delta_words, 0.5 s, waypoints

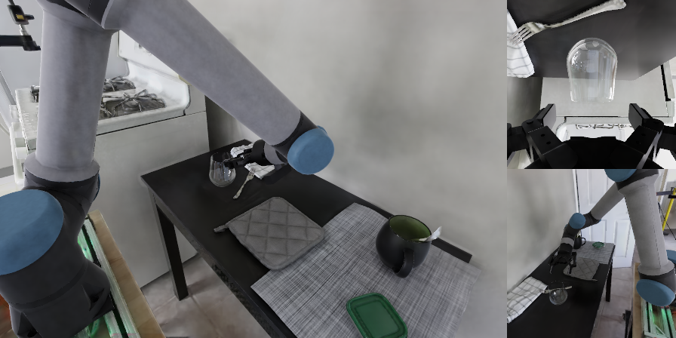R -46 379 674, -68 47 57, -64 0 -77, 85. Camera 509, 1 53 85, 100 -2 0

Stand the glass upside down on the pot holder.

R left 45 down 43 away 36 tipaway 15 tipleft 18 open 1
